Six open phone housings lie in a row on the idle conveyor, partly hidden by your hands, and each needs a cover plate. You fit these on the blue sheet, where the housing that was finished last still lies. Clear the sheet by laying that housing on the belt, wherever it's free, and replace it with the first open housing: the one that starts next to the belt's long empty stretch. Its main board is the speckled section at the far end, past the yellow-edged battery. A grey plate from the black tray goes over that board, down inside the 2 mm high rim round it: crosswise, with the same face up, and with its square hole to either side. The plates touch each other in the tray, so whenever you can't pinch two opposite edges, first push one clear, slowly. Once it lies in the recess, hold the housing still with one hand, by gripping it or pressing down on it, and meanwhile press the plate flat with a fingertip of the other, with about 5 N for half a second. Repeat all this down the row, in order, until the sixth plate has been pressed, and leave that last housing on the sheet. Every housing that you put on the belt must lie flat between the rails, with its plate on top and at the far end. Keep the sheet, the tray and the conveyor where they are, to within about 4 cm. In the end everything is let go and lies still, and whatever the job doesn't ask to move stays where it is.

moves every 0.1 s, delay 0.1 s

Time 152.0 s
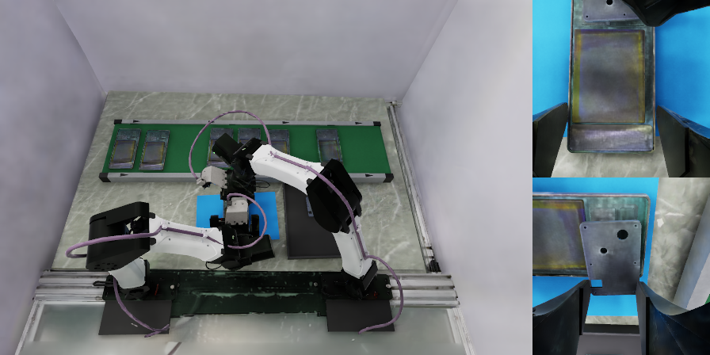C560 R491727367474597499495500600044 L484730345495560580600501506080

R500496501
R501496501500501500504
R501496501
R501496501
R501496501500501500490
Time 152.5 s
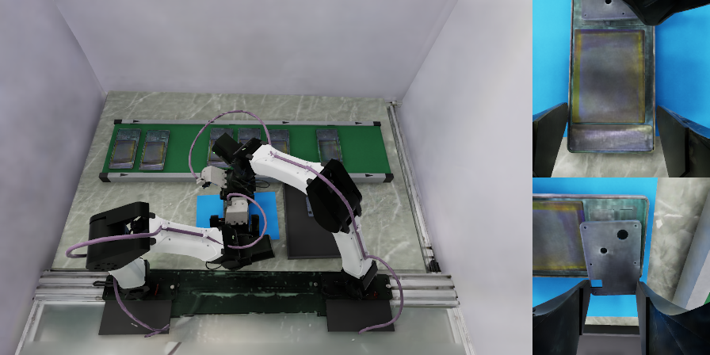C560 R491727367474597499495499600044 L484730345495560580600501506080

R501496501
R501497501500501500504
R501497501
R502498500500500500490
R502499500
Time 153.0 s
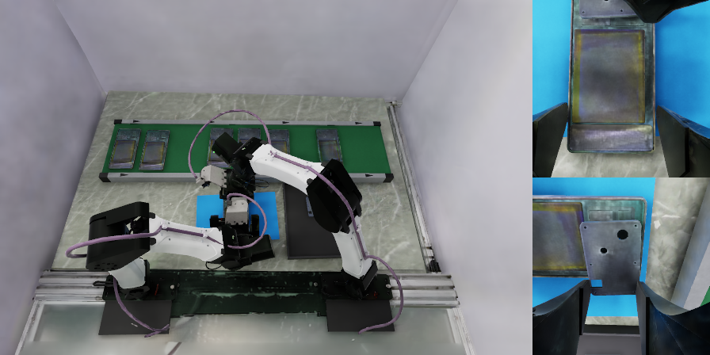C560 R491726368474597499495499600044 L484730345495560580600501506080

R502499500500500500504
hold
hold
R501501499500500500490
hold
